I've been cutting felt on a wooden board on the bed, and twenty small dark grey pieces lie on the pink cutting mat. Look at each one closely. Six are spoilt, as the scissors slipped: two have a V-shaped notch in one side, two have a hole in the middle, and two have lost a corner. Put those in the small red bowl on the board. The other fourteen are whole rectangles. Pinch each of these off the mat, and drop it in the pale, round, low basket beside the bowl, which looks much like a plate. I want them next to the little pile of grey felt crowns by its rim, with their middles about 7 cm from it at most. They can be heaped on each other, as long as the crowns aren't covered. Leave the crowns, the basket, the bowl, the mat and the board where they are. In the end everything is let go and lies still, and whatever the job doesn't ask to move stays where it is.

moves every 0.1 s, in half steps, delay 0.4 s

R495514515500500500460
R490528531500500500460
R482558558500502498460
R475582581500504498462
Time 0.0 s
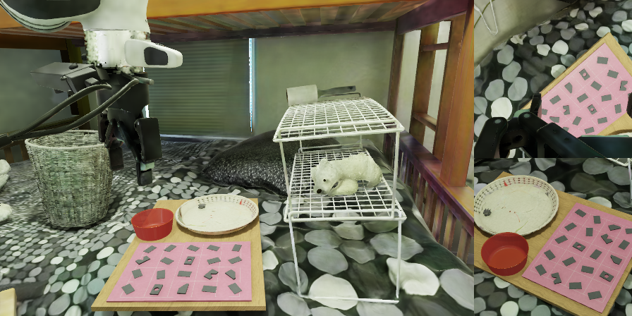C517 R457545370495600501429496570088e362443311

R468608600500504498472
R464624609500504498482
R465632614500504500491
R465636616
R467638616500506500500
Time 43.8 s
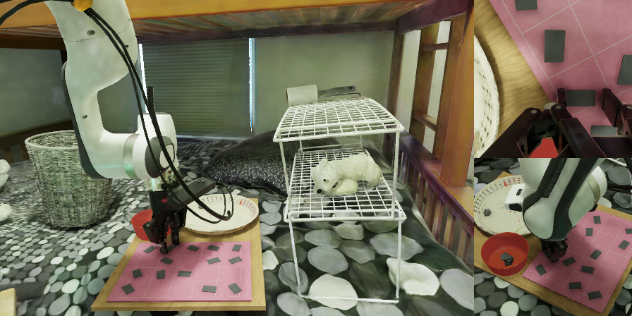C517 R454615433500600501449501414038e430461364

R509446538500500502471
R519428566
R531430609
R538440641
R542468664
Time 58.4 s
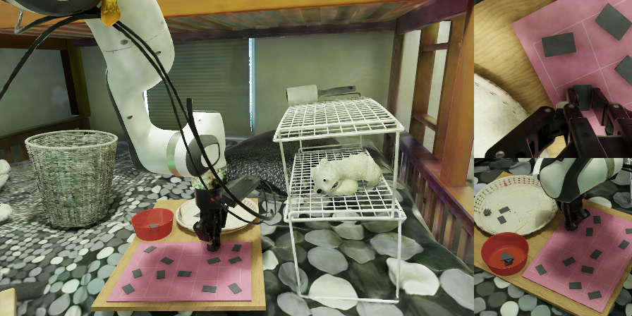C517 R482615432500600501455501411020e439468361

R492432570
R490432612
R487440642
R484462666
R482486678497502506490
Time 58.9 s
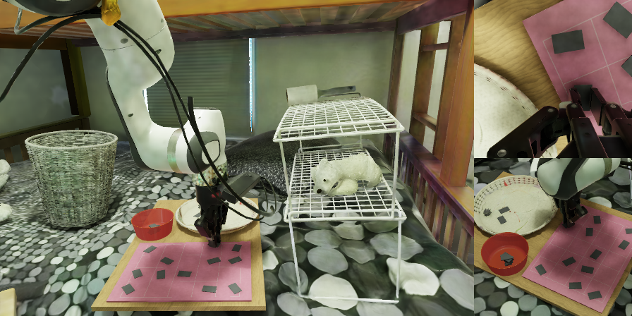C517 R483613435501600502455502411018e439468362

R486514682499502508490
R493532684499504508490
R501546663499504508490
R505552643499504508490
R507552609499504506490
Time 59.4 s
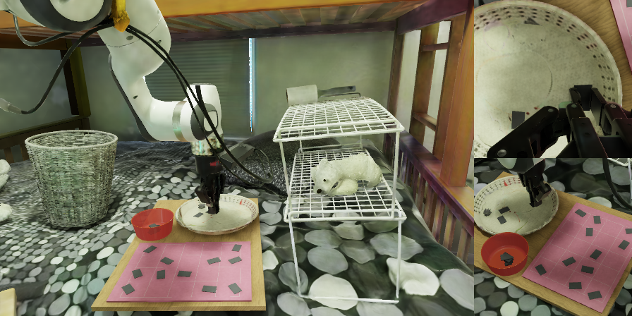C517 R481602462503600501456502410018e436473371

R507548583499504506490
R507538552499504506490
R507526532499504506490
R503514517499502506490
R503504509
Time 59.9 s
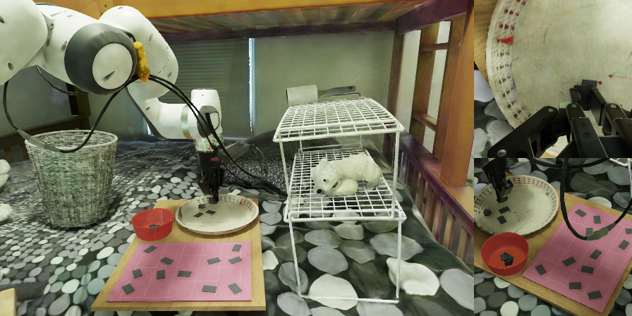C517 R479608488502600501456502410018e436492386

R499498504
R495496503
R492496501
R492498501
R492498501
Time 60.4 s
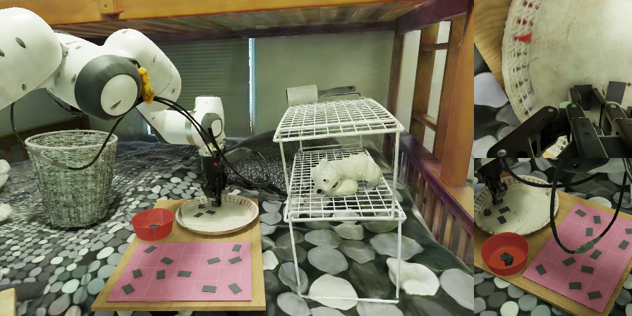C517 R481613492502600501455502411018e435502390

R496500501
hold
hold
hold
R500496498500500500518
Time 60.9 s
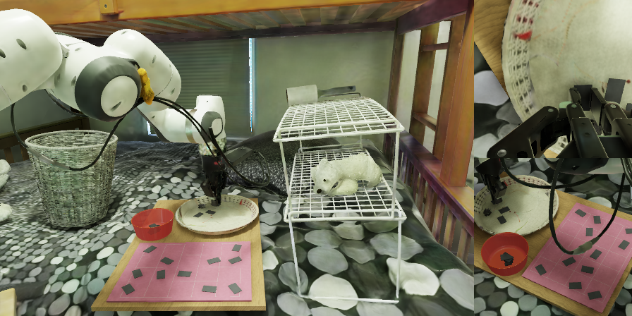C517 R480612493500600500455500411018e435502391

R500490500500500500518
R495476485500502500518
R489464472500502500510
R476458433500504500500
R462452394500506500500
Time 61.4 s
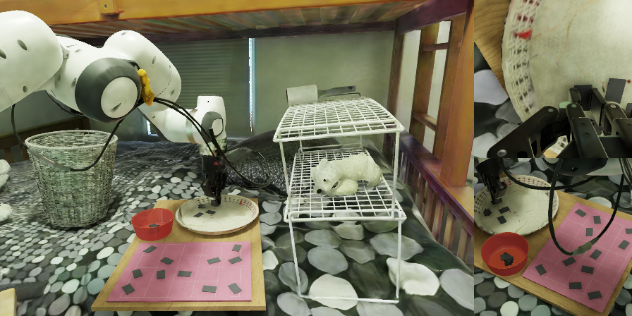C517 R480613493499600500455500411022e435502391

R449456355500508498500
R436460324500510498500
R423466305500510500500
R413470295500510500500
R409474293502510498500
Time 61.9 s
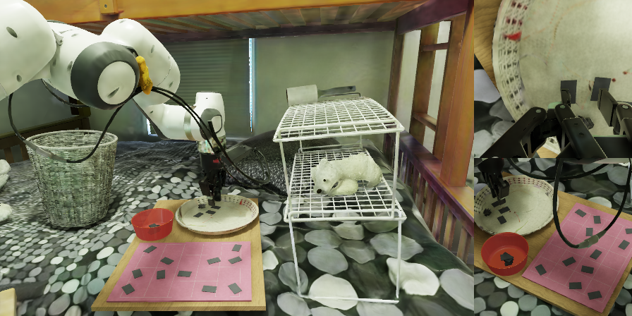C517 R479609488499600500455500411036e435495387

R407476294502510498500
R410476301505510497500
R414476310507510495500
R423478332510510492500
R431480351510510492500
